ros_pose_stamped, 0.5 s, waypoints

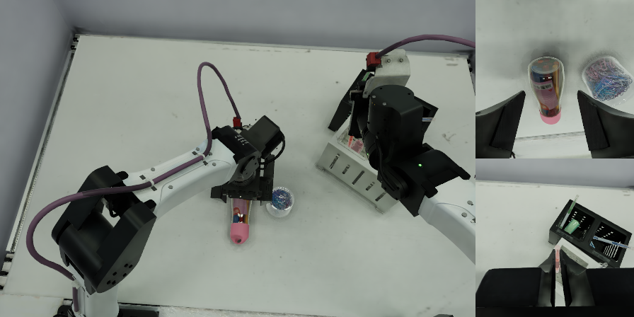R 421 -169 232, 91 -1 -41, 3 -100 9, 6. L 282 47 46, 17 -8 -98, -3 -100 8, 76. Camera 20 51 845, 41 2 -91, 6 -100 1
right_pose: {position: {x: 0.4215, y: -0.1693, z: 0.2317}, orientation: {x: 0.839, y: 0.037, z: 0.541, w: 0.032}}
right_gripper: {position: 0.0063}
left_pose: {position: {x: 0.2818, y: 0.0467, z: 0.0464}, orientation: {x: 0.995, y: -0.010, z: 0.086, w: 0.039}}
left_gripper: {position: 0.0760}

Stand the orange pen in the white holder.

right_pose: {position: {x: 0.4157, y: -0.1657, z: 0.1905}, orientation: {x: 0.827, y: 0.028, z: 0.561, w: 0.025}}
right_gripper: {position: 0.0000}
left_pose: {position: {x: 0.2877, y: 0.0508, z: 0.0269}, orientation: {x: 0.998, y: 0.009, z: 0.061, w: 0.019}}
left_gripper: {position: 0.0765}
